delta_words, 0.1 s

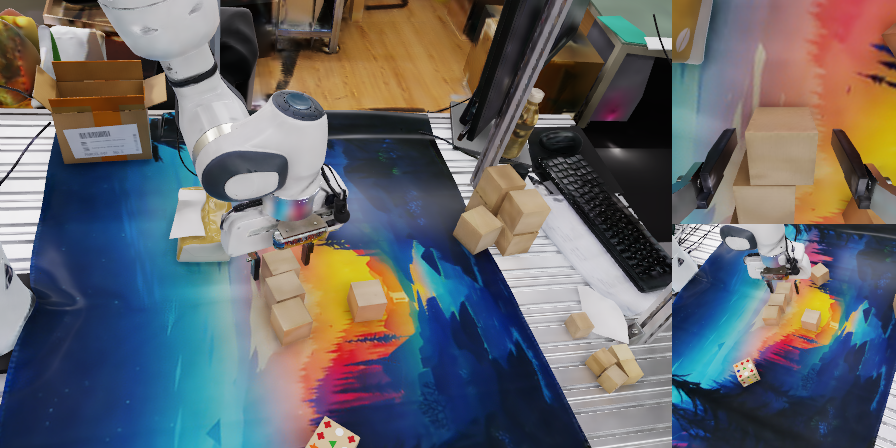R 13 745 611, 0 100 0, 89 0 46, 80. Camera 778, 10 72 69, 99 -14 0

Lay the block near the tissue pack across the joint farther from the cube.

R left 6 up 57 away 1 ccw 1 tipleft 1 open 1
